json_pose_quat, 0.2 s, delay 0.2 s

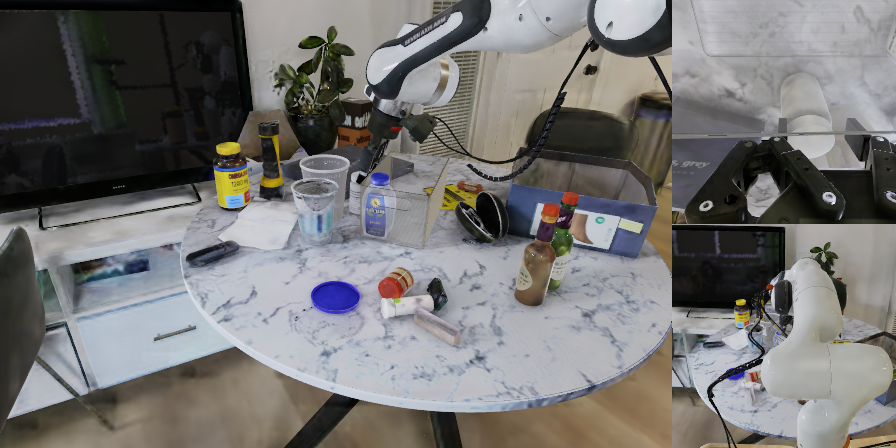R 841 -63 95, 24 16 -96, -48 88 2, 58. Camera 152 596 460, 69 -56 -46, -63 -77 1
{"arm": {"position": [0.841, -0.063, 0.095], "rotation": [0.139, -0.245, 0.958, 0.047], "gripper": 0.058}}

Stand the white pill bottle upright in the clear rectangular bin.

{"arm": {"position": [0.852, -0.064, 0.093], "rotation": [0.154, -0.252, 0.954, 0.044], "gripper": 0.057}}
